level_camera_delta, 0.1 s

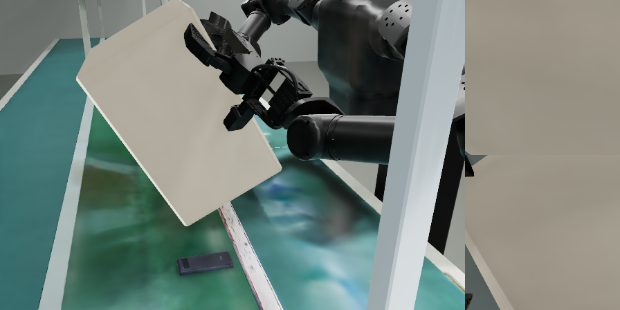R -111 93 1159, -37 -47 -80, 89 7 -45, 108. L -59 102 925, -57 -54 61, -64 -17 -75, 108. Camera 566, 0 38 92, 100 0 0

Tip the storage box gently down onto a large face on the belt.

R536488490498492505500 L529486521499506505500
